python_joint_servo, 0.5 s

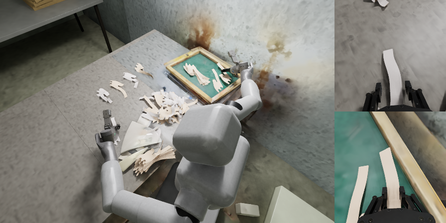R joints -35 55 59 -43 34 32 32, 151 -894 59, 52 -49 -70, -68 -73 1, 22. L joints -65 10 80 -51 -64 35 -6, 623 -50 26, 48 -49 -73, -72 -69 -1, 46. Camera 48 234 1023, 27 -48 -84, -87 -49 0
right.servo_j([-0.610, 0.966, 1.032, -0.751, 0.601, 0.563, 0.556])
right.gripper.move(0.022)
left.servo_j([-1.138, 0.180, 1.403, -0.899, -1.108, 0.615, -0.104])
left.gripper.move(0.046)

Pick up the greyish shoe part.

right.servo_j([-0.591, 0.968, 1.013, -0.727, 0.600, 0.549, 0.559])
right.gripper.move(0.035)
left.servo_j([-1.132, 0.170, 1.411, -0.879, -1.103, 0.604, -0.121])
left.gripper.move(0.001)
